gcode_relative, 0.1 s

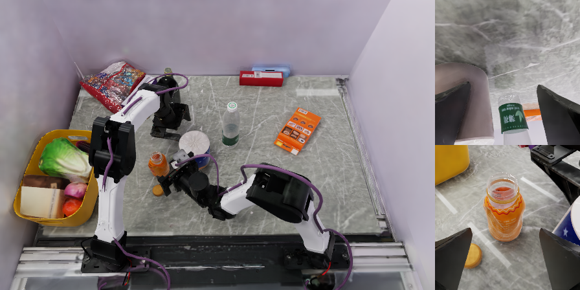R 271 158 85, 71 70 -11, 71 -71 2, 85. L 445 119 63, 17 -16 -97, 95 -24 21, 86. Camera -185 19 961, 53 -2 -85, -2 -100 2

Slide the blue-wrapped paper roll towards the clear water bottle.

T1 G91 G1 X0.0 Y0.0 Z0.0 A0.0 B0.0 C0.0 S85.8
T2 G91 G1 X-0.9 Y-2.6 Z-0.6 A0.2 B0.2 C-0.2 S86.0
